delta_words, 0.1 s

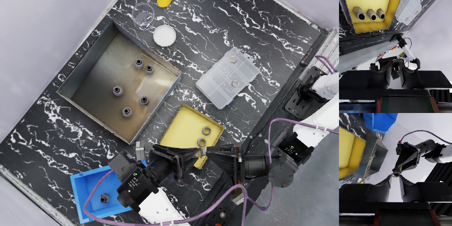R 117 799 -5, -98 19 0, -17 -88 -44, 27. L 64 794 -5, 59 64 50, -5 -58 81, 25. Camera 1027, 0 99 14, 100 0 0

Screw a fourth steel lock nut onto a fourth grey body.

R left 6 down 2 away 2 tipnear 2 ccw 2 tipleft 7 close 27 L right 2 up 1 tipright 1 close 25
